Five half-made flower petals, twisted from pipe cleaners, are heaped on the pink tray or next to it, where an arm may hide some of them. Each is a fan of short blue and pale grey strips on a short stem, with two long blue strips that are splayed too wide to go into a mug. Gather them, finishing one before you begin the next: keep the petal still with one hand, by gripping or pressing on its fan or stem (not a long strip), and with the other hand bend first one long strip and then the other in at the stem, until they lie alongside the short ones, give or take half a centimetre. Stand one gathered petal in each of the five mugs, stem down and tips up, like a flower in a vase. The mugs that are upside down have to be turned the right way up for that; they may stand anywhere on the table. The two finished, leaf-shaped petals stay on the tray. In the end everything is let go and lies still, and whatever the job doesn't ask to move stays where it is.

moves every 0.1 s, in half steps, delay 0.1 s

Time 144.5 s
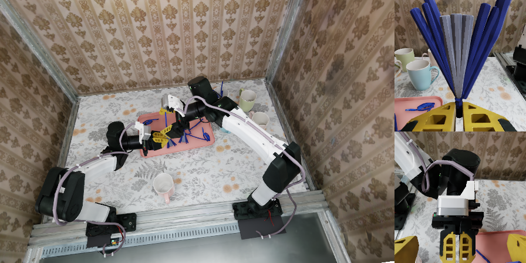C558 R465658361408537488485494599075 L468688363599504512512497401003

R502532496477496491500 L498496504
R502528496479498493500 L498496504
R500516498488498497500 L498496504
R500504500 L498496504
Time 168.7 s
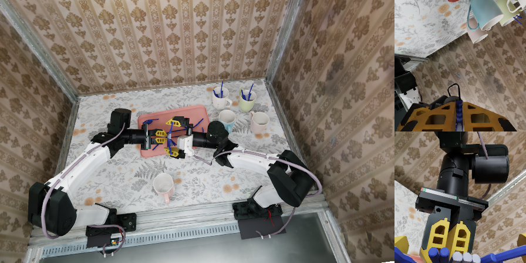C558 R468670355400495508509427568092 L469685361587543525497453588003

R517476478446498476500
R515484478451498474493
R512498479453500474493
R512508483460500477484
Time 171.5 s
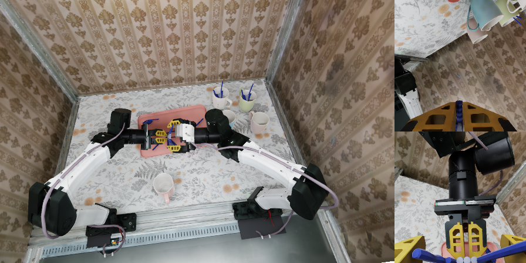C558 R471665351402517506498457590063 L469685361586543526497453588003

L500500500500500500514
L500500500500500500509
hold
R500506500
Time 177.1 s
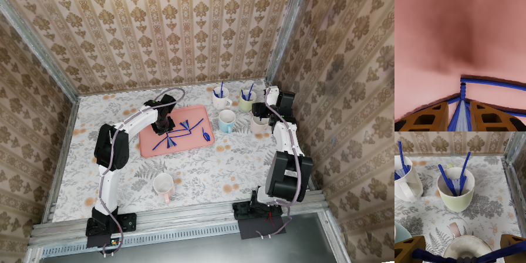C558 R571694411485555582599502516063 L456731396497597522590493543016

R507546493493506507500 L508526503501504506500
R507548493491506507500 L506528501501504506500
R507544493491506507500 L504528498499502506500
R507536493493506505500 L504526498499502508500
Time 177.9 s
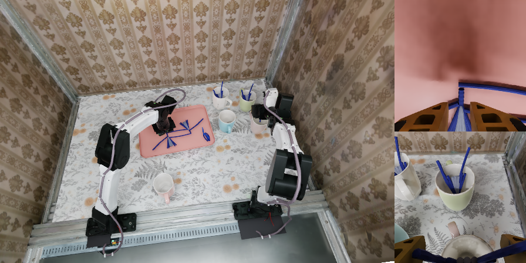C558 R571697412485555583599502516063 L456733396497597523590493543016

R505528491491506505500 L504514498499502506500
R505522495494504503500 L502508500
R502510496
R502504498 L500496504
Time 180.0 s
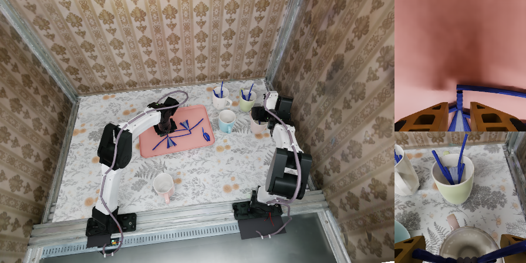C558 R572702410486558580599506513063 L457735396494597523591495542016

R501530506 L500516498498500502500
R503524508 L500518498
R503514510508500499500 L502518498
R503506512508500497500 L502514498498500502500
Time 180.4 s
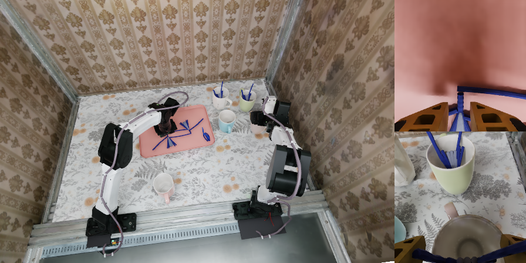C558 R572709409486560579599507513063 L457737396494597522591496542016

R503504512508500497500 L502512500
R503504512508498499500 L504510500
R501500510508498499500 L502508500
R501502510506498499500 L504506500
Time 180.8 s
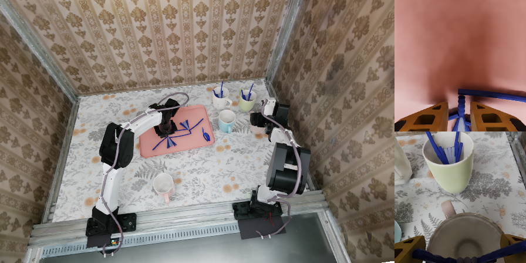C558 R572711409487559579599506512063 L457738396493598521591497542016

R497502510506498499500 L504506500500500500500
R497500510506498499500 L504506500
R497498508506498499500 L504506500
R497492508506498499500 L502504500
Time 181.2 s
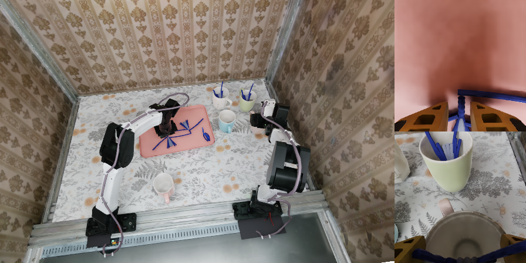C558 R573713409487559580599506512063 L457739396493598521591498542016

R497492508 L504504500
R497492508 L502502500
R497492508 L502502502
R497494506
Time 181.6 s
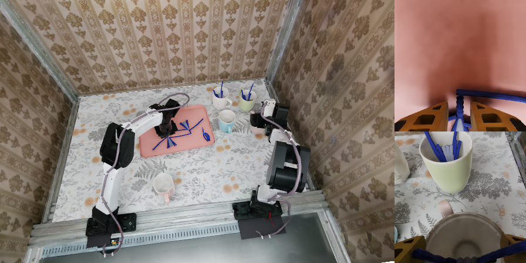C558 R573713410487558580599506512063 L457739396493598521591497541016

R497496506
R496496504
R496498502
R496498502
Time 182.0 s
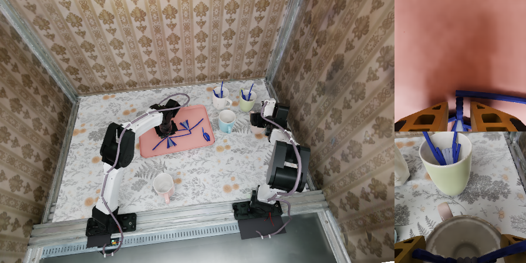C558 R573712410487557581599505512063 L457739396493598521591498541016

hold
R498498500500498500514 L500500500500500500484
R498498500500498500510 L500500500500500500484
hold
hold
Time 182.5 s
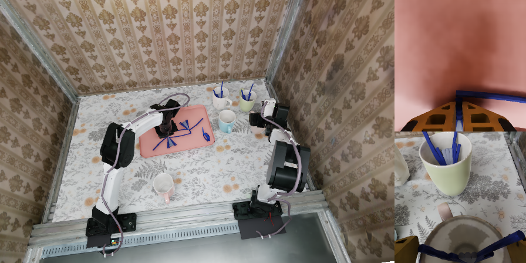C558 R573712410487557581599505512073 L457739396493598521591498541003

hold
hold
hold
R500496500500500500520
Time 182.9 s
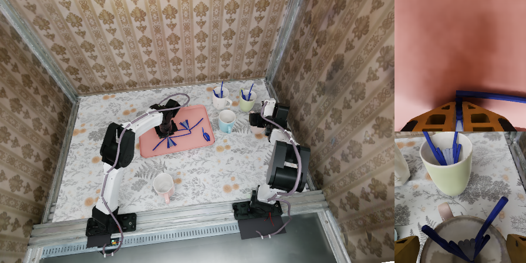C558 R573712410487557581599505512073 L457739396493598521591498541003

R500494500500500500520
R500492498500500500511
R501488494
R502480486 L500494500
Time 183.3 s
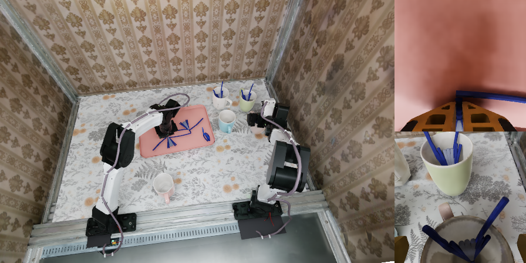C558 R573712410486557581599505513092 L457739396493598521591498541003

R502474480 L500490500
R504456468 L500478500
R507440459 L498470496
R498434451504496500500 L497462490496498498498
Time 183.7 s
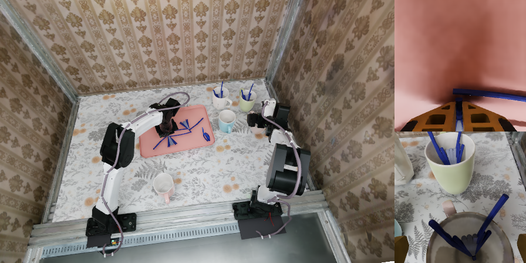C558 R572710408486557581599505514092 L458738397494597523591496541003

R486434450506490501500 L494456481495498495498
R463444451512480501500 L495446473491496491498
R447454452516472502500 L498436470492494483498
R429470451520464502500 L504424464491490473498
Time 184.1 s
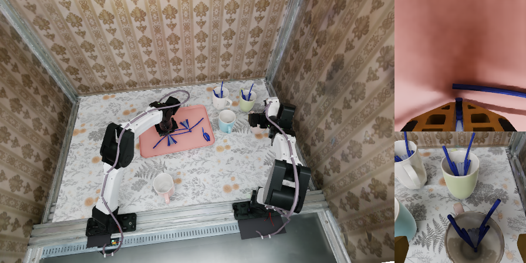C558 R570699402481551584598504520092 L458736397494598521591496542003

R415486452520460504500 L507414461492488465498
R410486457524456503500 L505414454491484459498
R404474463532452502500 L500422448489482456498
R405466465538452502500 L501436440485482456498
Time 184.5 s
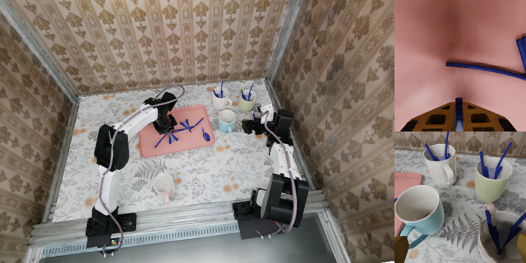C558 R559698395465544582593504538092 L460727394507598520587484546003

R405466465540452503500 L505444440483484454498
R405468465540452503500 L510442445486484450498
R405468465540452501500 L512440445486484450498
R408468463542454501500 L516434451490484448498
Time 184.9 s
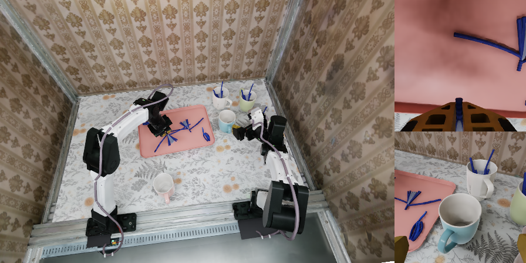C558 R545697390445531577581499559092 L460721387522596514579474555003

R408468463544454501500 L519430456492484447498
R410468461544456503500 L519430456492484445498
R412470464542456503500 L519430456492484445498
R414476464540456505500 L521430456492484445498
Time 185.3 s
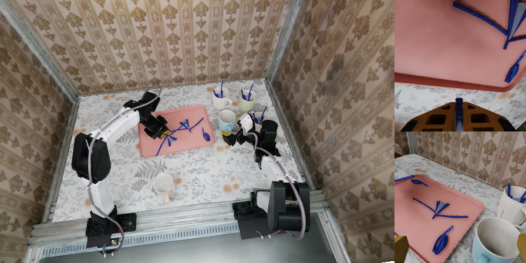C558 R530694385427518566565489575092 L461715381540591513567462564003

R416480462540456505500 L521430456492484445498
R416480460540456505500 L521428458492484445498
R416476458540458505500 L521428458492486445498
R416474458542458505500 L519426460494486445498
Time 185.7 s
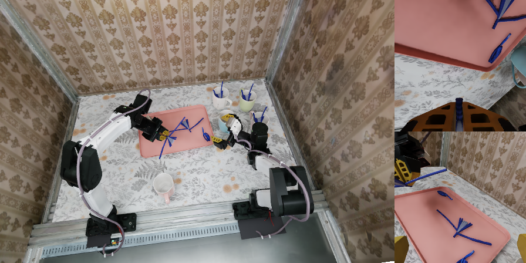C558 R516694380413507548546478586092 L463709376556582513552453571003

R419476456542458505500 L519426458494486445498
R420476458539460507500 L519424458495486443498
R420470460541460507500 L519422458495486443498
R420462464543460507500 L517422460495488443498
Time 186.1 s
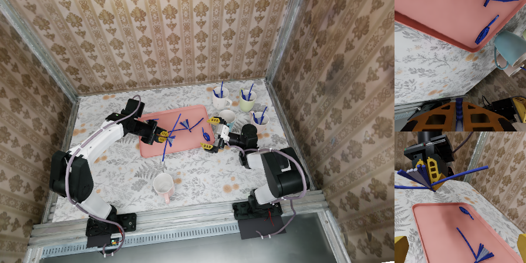C558 R502694373404500527525465590092 L465702370570570516534447578003

R419460466543460509500 L517422462497488443498
R423466471537466508500 L514424463498490447498
R430476476530472505500 L514430467499492454498
R444480481524480505500 L511434473501494458498
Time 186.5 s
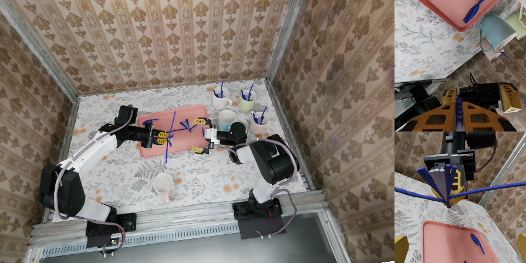C558 R489690368400494504507450586092 L467696366581555521516446583003

R453484488516488504500 L509442477502496464498
R461492493510494503500 L505452476501500470498
R466494498506496501500 L505456476503502474498
R471496505 L503460476505502476498
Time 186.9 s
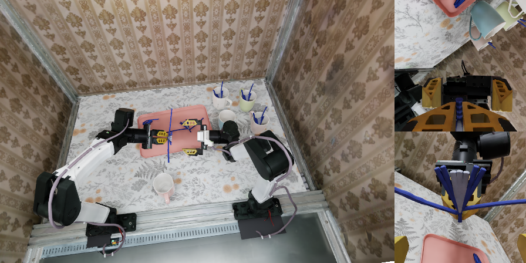C558 R481688364401492493499442581092 L468692364585546524505446584003

R475496509500502500500 L501464476505502478498
R479502510 L501466478506504481498
R479506512494506499500 L501466478506506483498
R478508514492506499500 L501466476506506483498
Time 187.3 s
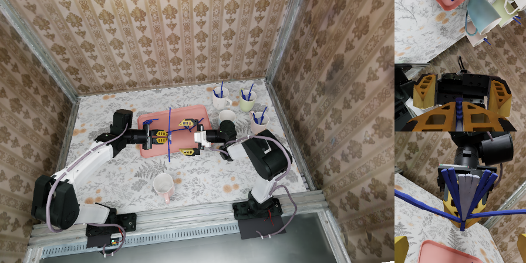C558 R478687363401491489497438578092 L469690364587542526500447585003

R474506517492508499500 L501468474506506483498
R480502518492508499500 L499470474506506485498
R486500518494508499500 L499472476508506487498
R490504519492510497500 L501474476508508487498
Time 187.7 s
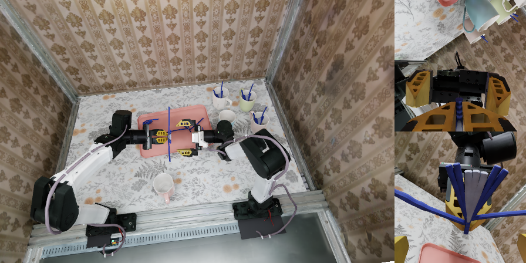C558 R476687363401491488496438578092 L469689363588539527497448585003

R490506517492510497500 L499476476507508489498
R492508517490508497500 L501476476507508489498
R492506515490508497500 L500478482507506491498
R492506513492506497500 L499484490505504493498
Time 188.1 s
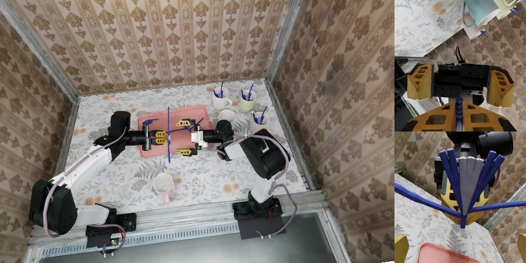C558 R476687363401491490498438579092 L469687361590536526497446584003

R495506509494504497500 L498496498
R497504506
hold
hold
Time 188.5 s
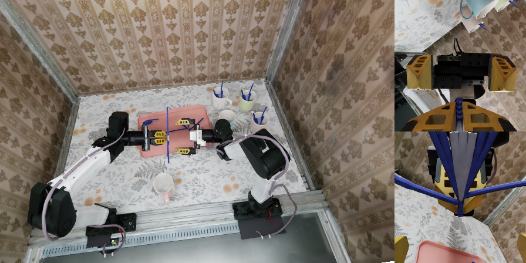C558 R475687365401492493499441580092 L469685360591533525497445583003

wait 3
R492498497
R482496496
R460492495500498502500
R444492496
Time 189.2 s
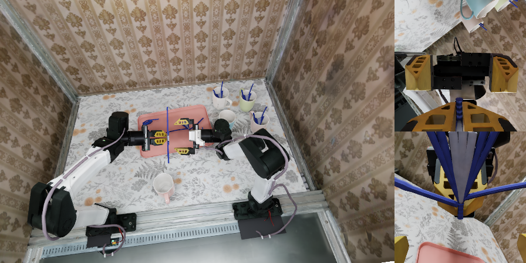C558 R473687365401492492498441580092 L469685360591533525497445583003

R436490497
R438488497
R454486497502504500500
R470486495504506498500
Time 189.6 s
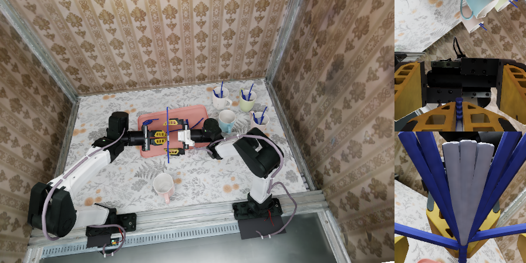C558 R463685362401491489497440580092 L469685360591533525497445583003

R489484493510508499500
R501476488516508502500
R510464485528508505500
R516452482537508508500
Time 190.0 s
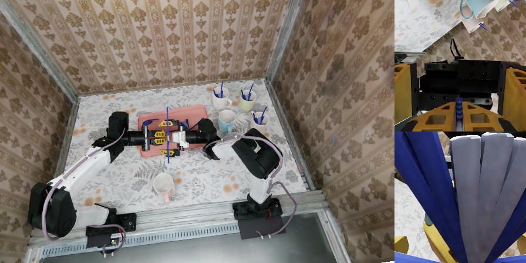C558 R459685362401493492497439579092 L469685360591533525497445583003

R519454478545510507500
R519464478552512506500
R521474476554516504500
R523478478554518504500
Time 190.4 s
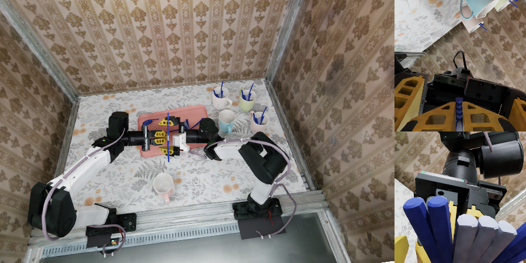C558 R460679360401491494503424564092 L469685360591533525497445583003

R523476478546520501500
R524472481536520498500
R525470479517518496500
R525476479497514492500
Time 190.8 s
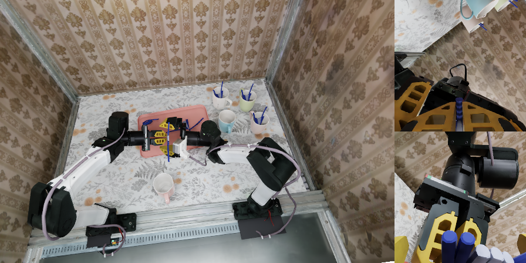C558 R462675357400492501507412547092 L469685360591533525497445583003

R525484477475512487500
R523490478460510483500
R523490476450508480500
R523488478446508480500
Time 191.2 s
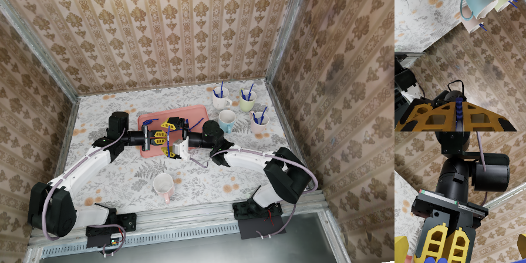C558 R465672354400498506505416554092 L469685361591533526497445583003

R520478480444510477500
R523472478444510477500
R523474478448510478493
R525482479452510478493
